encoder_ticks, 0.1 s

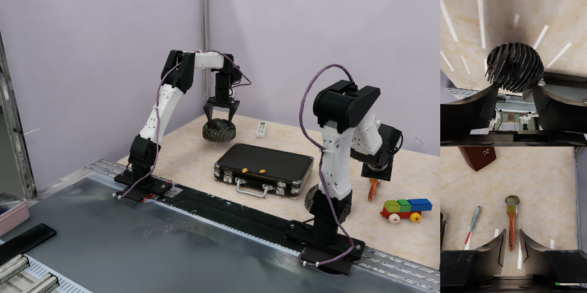R joints -20 80 25 22 -19 -15, 341 -374 69, 86 4 -51, 7 -100 4, 33. L joints -9 129 120 -80 -1 -24, 407 236 111, 2 1 -100, 26 -96 -1, 74. Camera -836 -459 670, 79 44 -42, 49 -87 0
1826,2961,2331,2303,1833,1880,33,1949,3520,3418,1138,2039,1780,74

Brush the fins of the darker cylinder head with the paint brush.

1832,3029,2336,2331,1844,1885,32,1921,3470,3462,1033,2053,1748,33
